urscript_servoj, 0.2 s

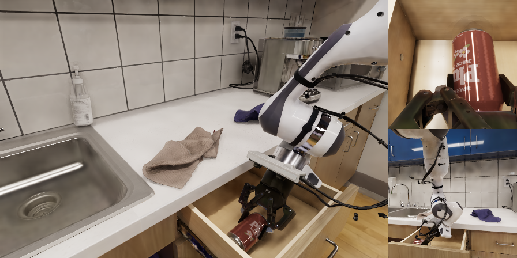R joints -25 39 15 -122 50 137 31, 508 44 78, 0 69 -72, 100 -1 -1, 58. Camera 282 413 542, 71 -58 -41, -64 -77 -1
servoj([-0.4434, 0.6817, 0.2674, -2.1308, 0.8800, 2.3839, 0.5433])
rq_move(86)

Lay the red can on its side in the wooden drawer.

servoj([-0.4555, 0.6912, 0.2931, -2.1328, 0.9212, 2.3919, 0.5106])
rq_move(203)
